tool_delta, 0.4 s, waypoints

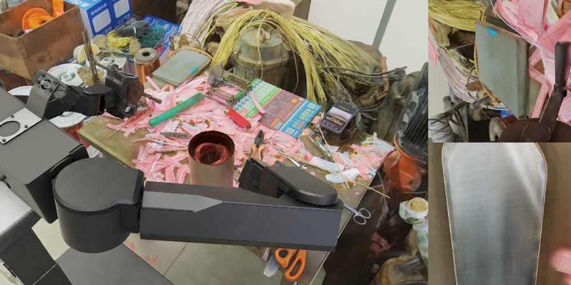R 119 921 603, 4 100 7, -84 -1 55, 29. L -267 783 956, 57 38 73, -24 93 -29, 99. Camera 930, 0 73 68, 100 0 0

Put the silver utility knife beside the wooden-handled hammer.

R497499498500499499514
